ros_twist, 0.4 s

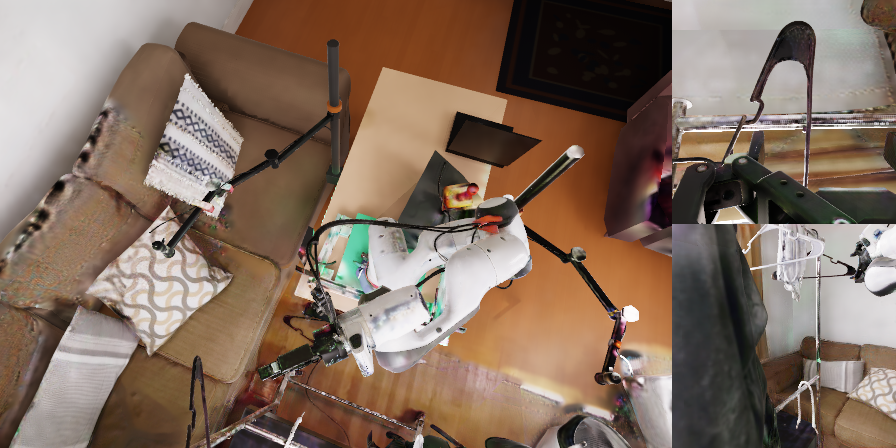R 417 -165 983, 71 -70 -4, -1 4 -100, 85. Camera 361 -39 1780, -33 -13 -93, -36 93 0

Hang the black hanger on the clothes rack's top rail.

twist: {linear: {x: 0.001, y: 0.000, z: -0.001}, angular: {x: 0.01, y: 0.01, z: 0.00}}
gripper: {position: 0.085}
